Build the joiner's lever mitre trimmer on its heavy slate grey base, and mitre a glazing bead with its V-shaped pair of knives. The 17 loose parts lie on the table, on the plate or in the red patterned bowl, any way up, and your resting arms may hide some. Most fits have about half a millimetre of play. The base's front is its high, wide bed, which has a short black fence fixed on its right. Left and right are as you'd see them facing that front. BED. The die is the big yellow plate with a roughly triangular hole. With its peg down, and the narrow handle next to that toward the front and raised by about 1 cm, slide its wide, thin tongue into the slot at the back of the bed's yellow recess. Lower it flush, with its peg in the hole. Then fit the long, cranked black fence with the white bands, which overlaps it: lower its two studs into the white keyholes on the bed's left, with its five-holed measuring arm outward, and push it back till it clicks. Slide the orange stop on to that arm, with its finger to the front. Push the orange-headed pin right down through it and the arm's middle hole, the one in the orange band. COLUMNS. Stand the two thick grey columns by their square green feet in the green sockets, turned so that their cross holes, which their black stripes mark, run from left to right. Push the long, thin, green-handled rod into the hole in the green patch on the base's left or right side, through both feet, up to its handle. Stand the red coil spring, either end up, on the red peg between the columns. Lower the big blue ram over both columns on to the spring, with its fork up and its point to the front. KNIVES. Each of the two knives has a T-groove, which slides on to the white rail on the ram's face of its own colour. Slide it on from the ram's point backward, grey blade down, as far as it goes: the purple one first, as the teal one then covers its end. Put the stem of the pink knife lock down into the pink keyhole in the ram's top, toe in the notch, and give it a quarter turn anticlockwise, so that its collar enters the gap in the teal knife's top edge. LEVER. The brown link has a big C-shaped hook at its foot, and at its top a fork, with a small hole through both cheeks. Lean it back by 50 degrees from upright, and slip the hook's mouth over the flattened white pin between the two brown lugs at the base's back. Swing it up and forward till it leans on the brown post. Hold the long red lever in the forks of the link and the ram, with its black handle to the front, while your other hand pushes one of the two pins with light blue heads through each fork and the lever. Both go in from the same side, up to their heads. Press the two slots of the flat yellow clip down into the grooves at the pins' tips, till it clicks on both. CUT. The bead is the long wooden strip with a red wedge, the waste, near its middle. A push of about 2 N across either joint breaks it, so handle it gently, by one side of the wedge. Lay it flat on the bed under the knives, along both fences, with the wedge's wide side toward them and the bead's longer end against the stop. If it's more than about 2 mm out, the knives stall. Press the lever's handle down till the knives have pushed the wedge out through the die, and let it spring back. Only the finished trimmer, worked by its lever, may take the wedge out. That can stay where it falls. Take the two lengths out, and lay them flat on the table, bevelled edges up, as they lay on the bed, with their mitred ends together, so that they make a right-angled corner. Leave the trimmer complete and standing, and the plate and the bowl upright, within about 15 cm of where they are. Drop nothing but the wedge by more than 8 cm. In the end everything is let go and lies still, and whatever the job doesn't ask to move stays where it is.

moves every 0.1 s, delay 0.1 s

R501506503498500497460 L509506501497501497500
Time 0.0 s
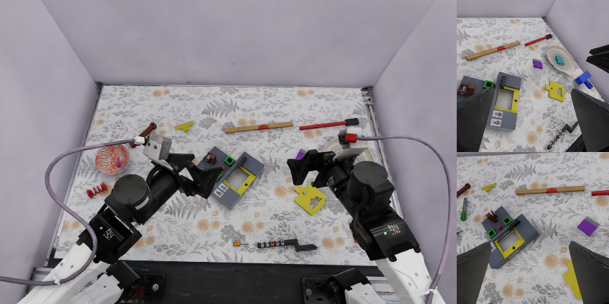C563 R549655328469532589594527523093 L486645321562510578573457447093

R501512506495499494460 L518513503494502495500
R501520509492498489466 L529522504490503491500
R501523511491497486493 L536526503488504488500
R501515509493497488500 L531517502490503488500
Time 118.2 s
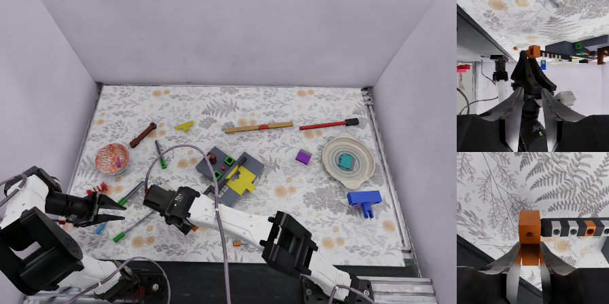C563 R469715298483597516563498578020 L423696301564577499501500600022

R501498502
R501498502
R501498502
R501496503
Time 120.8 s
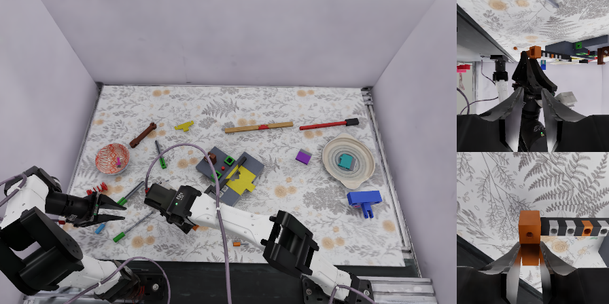C563 R469714300483597517563497578020 L423696301564577499501500600022

R499503497
R498503495497498501490
R500503497497498501490
R500502499497497501490
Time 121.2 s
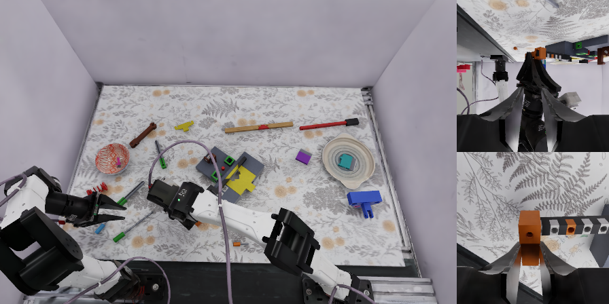C563 R471714302484597519564496577020 L423696301564577499501500600022

R501502500497497501490
R502503503497497501490
R504503504498498501490
R505503505
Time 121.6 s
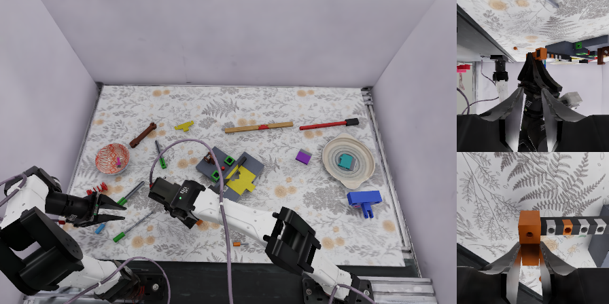C563 R472714303484597517564497577020 L423696301564577499501500600022

R503502505
R502503504499497501490
R503503505499497501490
R504503507
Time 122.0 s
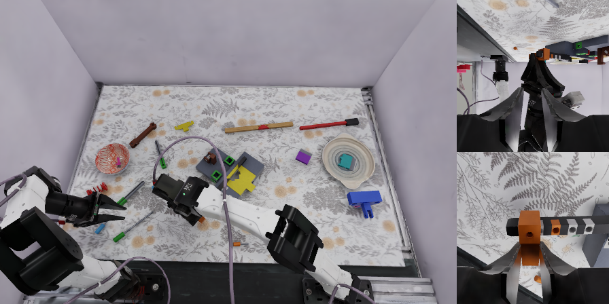C563 R474714305484597517564497577020 L423696301564577499501500600022

R503503507
R502503506
R502503505
R501503503499497501490
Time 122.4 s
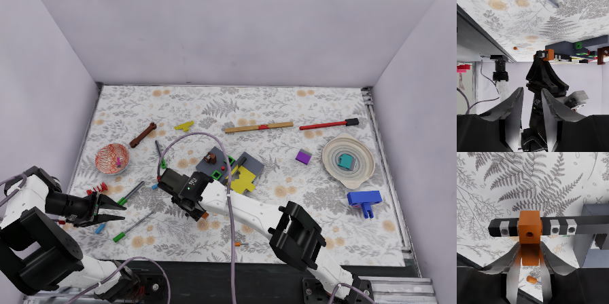C563 R476714308484597517564497577020 L423696301564577499501500600022

R501503503499497501490
R500503502
R499503501
R499503500
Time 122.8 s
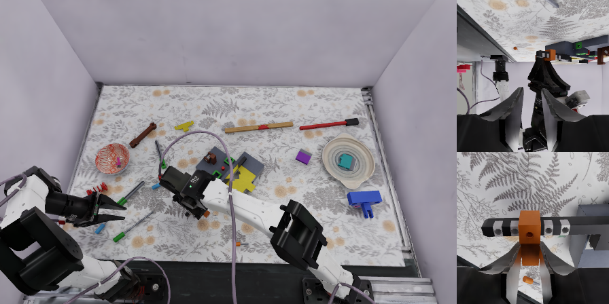C563 R477714309484597517563497577020 L423696301564577499501500600022

R498503499
R498503498
R497503498
R497502497
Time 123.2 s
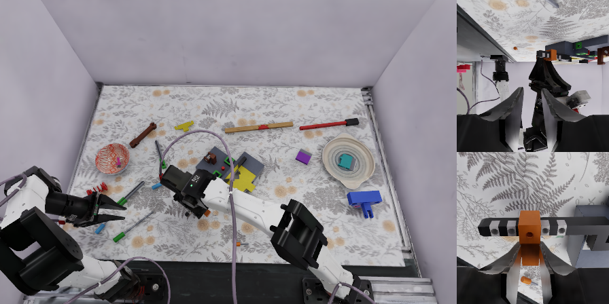C563 R478714310484597517563497578020 L423696301564577499501500600022

R497502497
R497502497
R496502496
R496502496
